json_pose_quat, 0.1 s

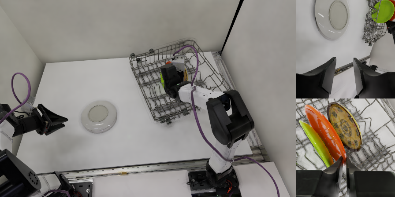R 463 -226 130, 81 -37 -45, -33 -93 17, 6. L 254 313 166, 58 -58 -58, 22 -57 79, 39. Camera -118 -34 846, 56 -3 -83, -8 -100 -2
{"right": {"position": [0.463, -0.226, 0.130], "rotation": [0.160, 0.845, -0.101, 0.499], "gripper": 0.006}, "left": {"position": [0.254, 0.313, 0.166], "rotation": [0.400, 0.856, 0.237, 0.227], "gripper": 0.039}}

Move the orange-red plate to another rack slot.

{"right": {"position": [0.459, -0.227, 0.111], "rotation": [0.172, 0.849, -0.108, 0.488], "gripper": 0.021}, "left": {"position": [0.254, 0.313, 0.167], "gripper": 0.040}}
